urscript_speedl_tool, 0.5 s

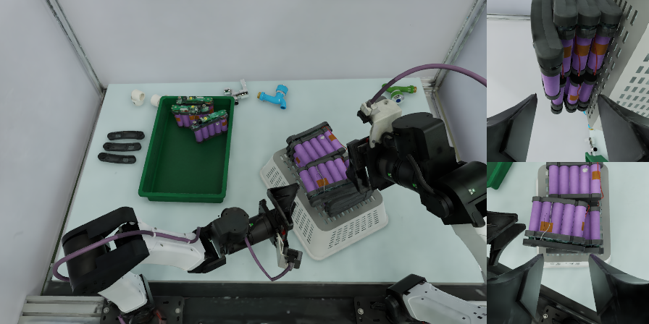R 201 641 392, -34 62 71, 90 0 43, 50. L 74 788 398, 90 10 42, -6 99 -12, 67. Camera 963, -5 84 54, 100 6 0

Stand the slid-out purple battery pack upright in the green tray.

speedl(in_tool([0.000, 0.000, 0.000, 0.00, 0.00, 0.00]), a=5) # right
rq_move(108) # right
speedl(in_tool([-0.001, 0.001, 0.001, -0.01, -0.01, 0.00]), a=5) # left
rq_move(57) # left
